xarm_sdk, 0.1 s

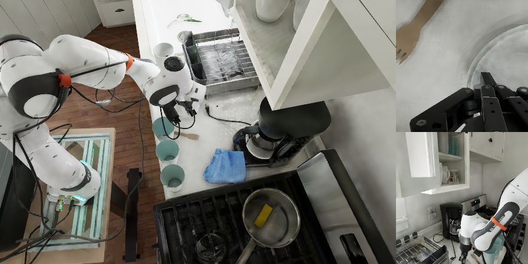R 473 268 33, 13 5 -99, -43 90 -1, 0. Camera 457 -324 1017, 4 45 -89, 100 -7 1
arm.set_servo_cartesian([472.8, 267.6, 33.3, -179.4, 8.2, -154.7])
arm.set_gripper_position(4)

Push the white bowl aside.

arm.set_servo_cartesian([479.3, 233.3, 34.5, -179.8, 10.2, -154.8])
